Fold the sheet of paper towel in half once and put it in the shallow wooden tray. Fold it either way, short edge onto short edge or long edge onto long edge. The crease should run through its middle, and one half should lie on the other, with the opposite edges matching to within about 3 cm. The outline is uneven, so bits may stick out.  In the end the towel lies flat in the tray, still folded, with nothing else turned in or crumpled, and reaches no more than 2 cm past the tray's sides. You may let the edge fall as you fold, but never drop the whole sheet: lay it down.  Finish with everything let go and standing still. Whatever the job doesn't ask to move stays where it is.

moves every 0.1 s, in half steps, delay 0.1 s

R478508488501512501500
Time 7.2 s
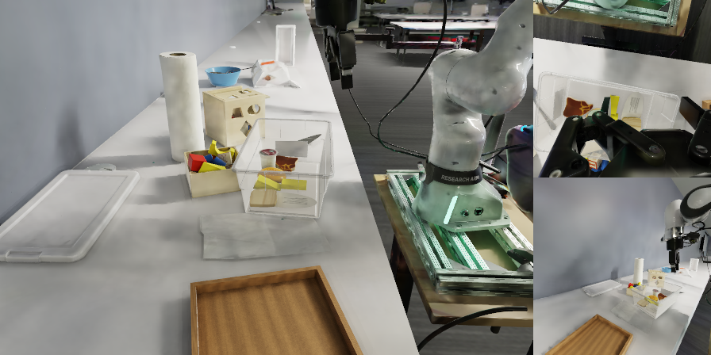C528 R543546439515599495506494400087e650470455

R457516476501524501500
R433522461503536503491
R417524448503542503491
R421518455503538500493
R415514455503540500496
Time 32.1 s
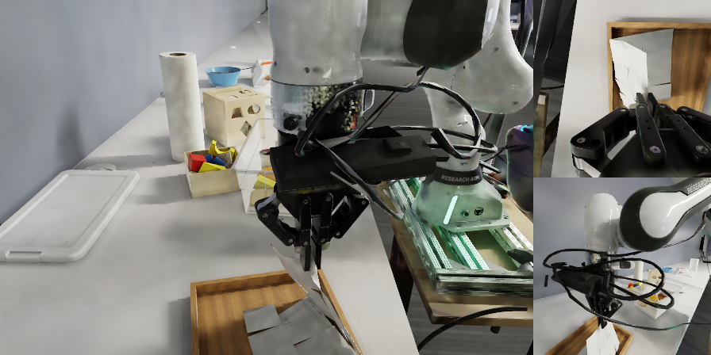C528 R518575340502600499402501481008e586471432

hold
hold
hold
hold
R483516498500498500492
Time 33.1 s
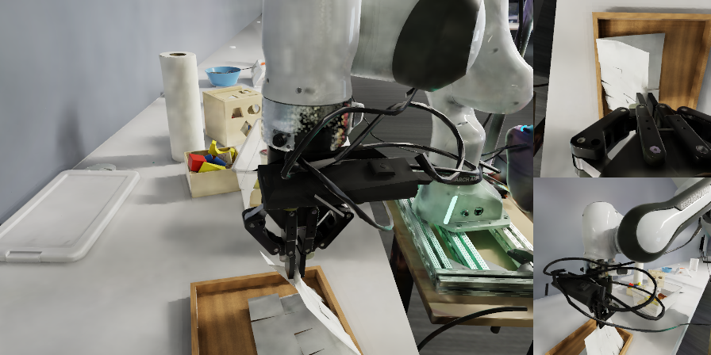C528 R512580342497600501402498480008e582473431

R438578466497496497492
R445564467
R447566469
R451564470
R457558473
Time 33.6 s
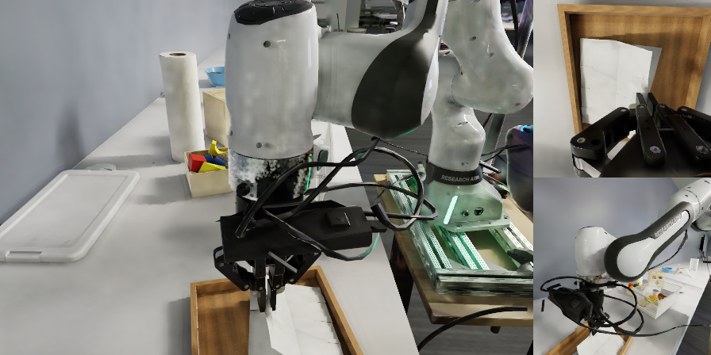C528 R504592339497600501402498480008e573480427

R458552474
R460544475
R461536477
R467528480
R471524481
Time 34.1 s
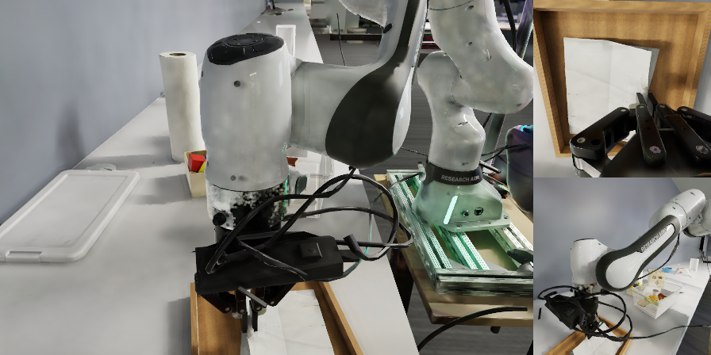C528 R498599338498600501402498481008e568485424

R473520482500494497492
R473518485500494497492
R473520485
R473520488
R477520489
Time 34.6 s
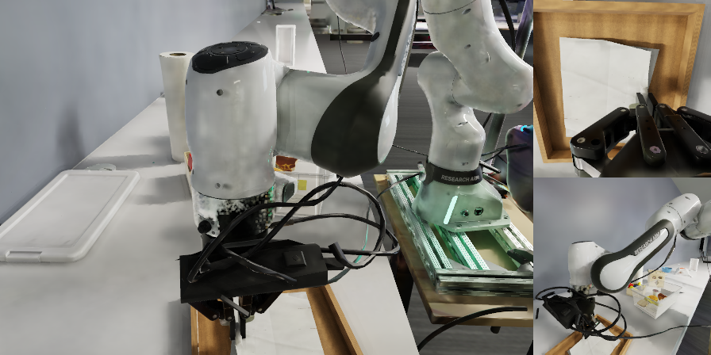C528 R494600337497600500402497480008e565488423

R484516490
R488514492501496496492
R493512493501496496492
R494512494501496496492
R497512494503496497492
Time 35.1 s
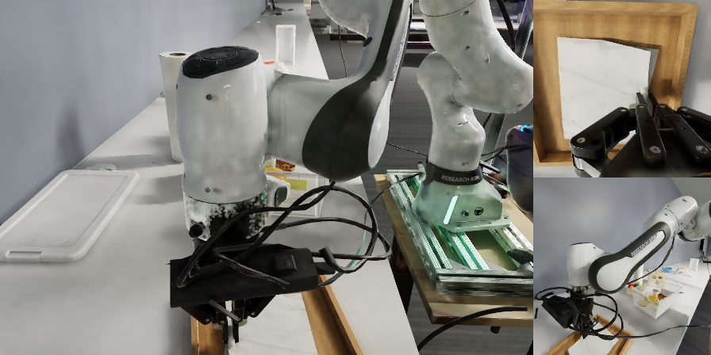C528 R492601336497600499402497480008e564489422

R498510496
R498508496
R499504499
hold
hold
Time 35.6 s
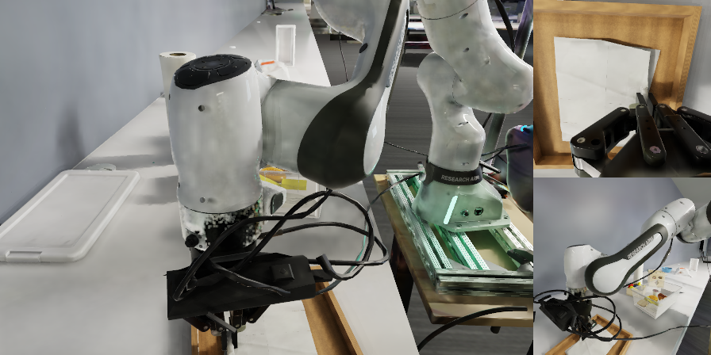C528 R492603335498600500402499479008e563491421

R500496503
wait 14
R503500503
R503502503
hold
hold
hold
